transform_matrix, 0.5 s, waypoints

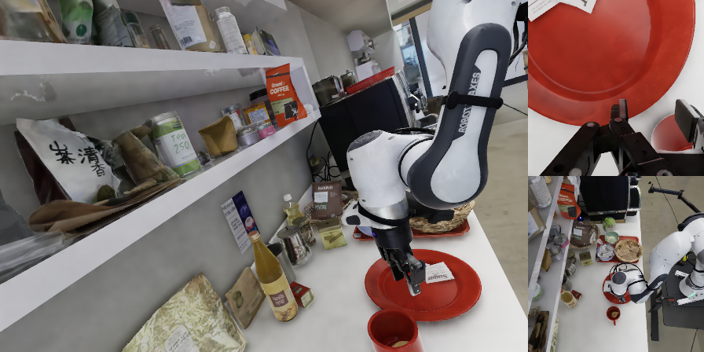R 503 118 99, 1 -2 -100, -64 77 -2, 49. Camera 391 630 548, 57 -80 -21, -80 -48 -36
matrix: -0.769 -0.639 0.010 0.503 -0.639 0.769 -0.023 0.118 0.007 -0.024 -1.000 0.099; gripper: 0.049

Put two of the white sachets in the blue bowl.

matrix: -0.943 -0.332 0.042 0.458 -0.333 0.943 -0.024 -0.018 -0.032 -0.036 -0.999 0.050
